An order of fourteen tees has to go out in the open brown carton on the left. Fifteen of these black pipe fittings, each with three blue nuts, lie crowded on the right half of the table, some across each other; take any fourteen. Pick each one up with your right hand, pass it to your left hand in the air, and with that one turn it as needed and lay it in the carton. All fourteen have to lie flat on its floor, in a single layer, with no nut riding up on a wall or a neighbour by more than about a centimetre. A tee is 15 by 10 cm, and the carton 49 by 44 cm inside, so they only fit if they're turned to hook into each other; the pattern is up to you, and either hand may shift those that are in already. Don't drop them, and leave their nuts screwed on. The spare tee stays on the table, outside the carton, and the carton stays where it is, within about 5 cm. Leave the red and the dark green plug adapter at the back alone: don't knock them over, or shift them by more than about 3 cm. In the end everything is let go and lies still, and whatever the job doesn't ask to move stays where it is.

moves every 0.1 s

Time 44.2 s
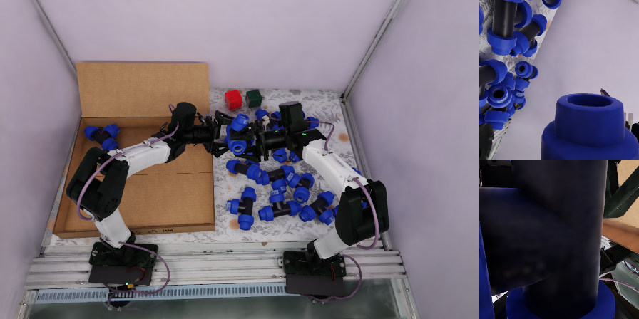C560 R507685366404528495527588461054 L510698387591529528514412546092

L505486507504499497500
L504487506504499497500
L503491504503499498500
L502496502
hold
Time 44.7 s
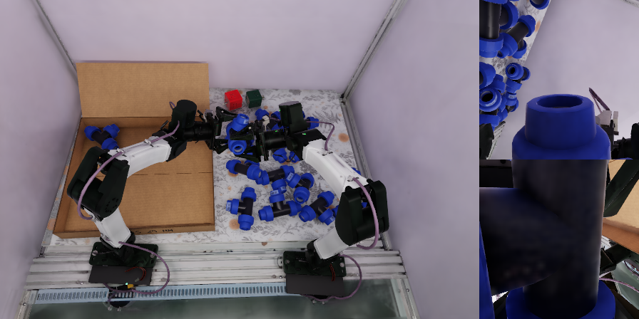C560 R507685366404528495527588461054 L511694389592525530511410543092

hold
hold
hold
L499501500499500500460
L500501499499500500460
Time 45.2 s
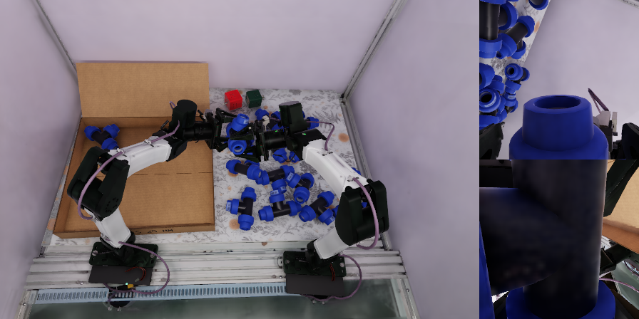C560 R507685366404528495527588461054 L511694389592525530511410543080

L500501499499500500461
L500500499500500500485
L500500499500500500485
L500500499500500500486
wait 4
R501500500500500500540
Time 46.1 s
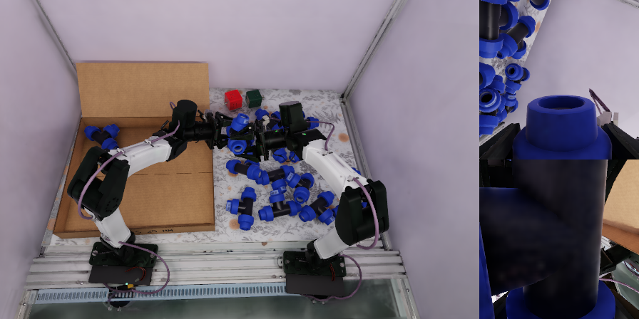C560 R507685366404528495527588461058 L511695389592526530511410543055

R500500499500500500540
R500500499500500500532
R500500499
hold
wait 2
R515497500 L486503499
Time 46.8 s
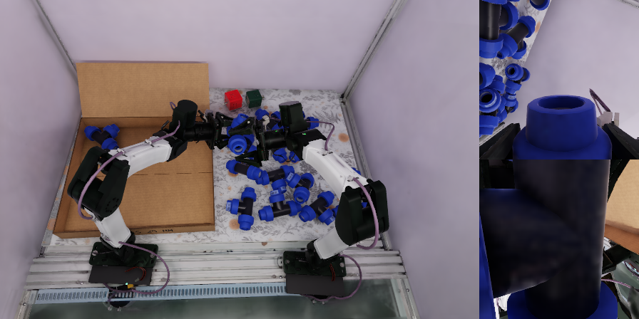C560 R507685366404527495527588461092 L512695389592526531511410543055

R529493501 L473507499
R528497507505499494500 L464510507501498503490
R519500510509497490500 L458505518504495505490
R506504509511494489500 L465495520507494505490
R499520508509493485500 L469495521507494507490
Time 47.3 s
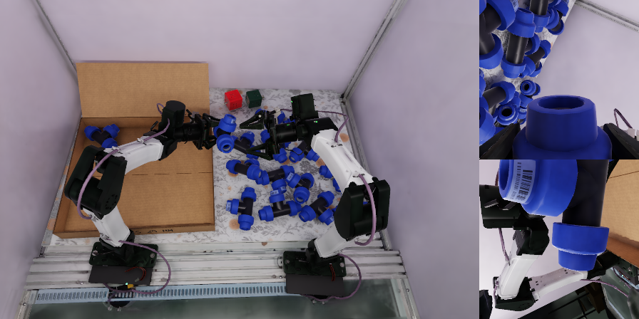C560 R515682370405532497532590471092 L500703393588533536513413548055

R498530509508494482500 L470495524507493509490
R497527508508494482500 L471494525507492510490
R495525507510493482500 L467494531507490511490
R495525507510492481500 L465498533506490513490
R495524507509492482500 L467501530505491513490
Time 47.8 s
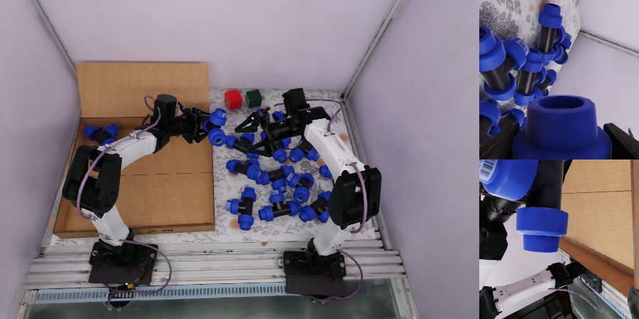C560 R514689374412548496548586485092 L489704402579541546518413546055

R496526507509491482500 L463505530504490515490
R497527506509490481500 L461511529502490516490
R498525505509490483500 L464514526500491516490
R498525504509489482500 L460514526500491517490
R498526503509488481500 L458513525499492518490
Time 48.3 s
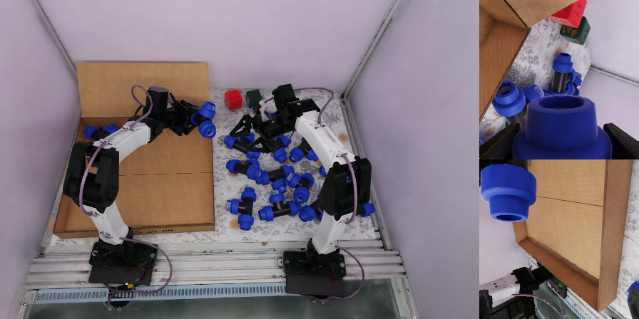C560 R513695376422562494562578501093 L477707411565553554527416548055

R499524503508489483500 L460511521500493516490
R499525503508487482500 L457511520499493517490
R501526502508487482500 L455512517498493518490
R501523502507488483500 L459511515498494517490
R501524500507486482500 L456510514497494518490
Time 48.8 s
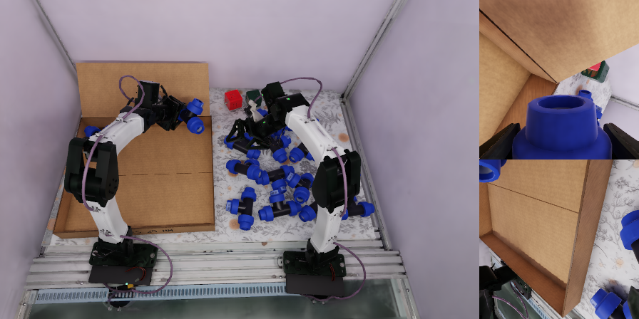C560 R512702378434575492572566519093 L463711417549564558538424552055

R501524500507485482500 L453511511496494519490
R502521501506486483500 L457510509496495517490
R503523500506486483500 L453511507495495518490
R504523499506485482500 L451512504493496519490
R504521499506486483500 L456510504494497517490
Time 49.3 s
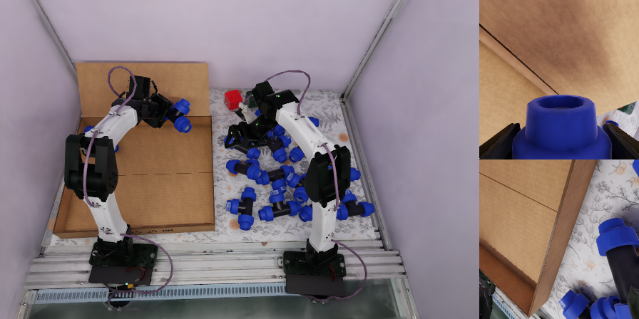C560 R511707379447584490577552537093 L448715420532575558548435559055

R503521499506484483500 L453509501493497518490
R504523498505483482500 L451510498491497518490
R505520499504485483500 L456509497491498517490
R505522498504484483500 L452509495490498517490
R507522497505483482500 L450510491489499518490
